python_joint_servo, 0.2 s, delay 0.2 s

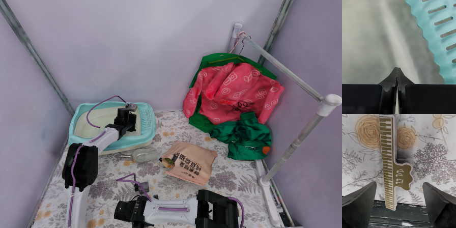R joints 76 112 76 -47 17 64, 105 47 30, 33 4 -94, 20 -98 3, 70. L joints -14 135 103 -6 1 -1, 602 151 63, 77 -20 -60, -26 -97 0, 0. Camera -54 -48 873, 67 -3 -74, -5 -100 -1
right.servo_j([1.325, 1.962, 1.328, -0.824, 0.303, 1.115])
right.gripper.move(0.070)
left.servo_j([-0.248, 2.362, 1.806, -0.102, 0.018, -0.017])
left.gripper.move(0.000)

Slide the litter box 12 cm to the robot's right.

right.servo_j([1.312, 1.989, 1.283, -0.734, 0.307, 1.120])
left.servo_j([-0.305, 2.380, 1.806, 0.089, 0.009, -0.028])
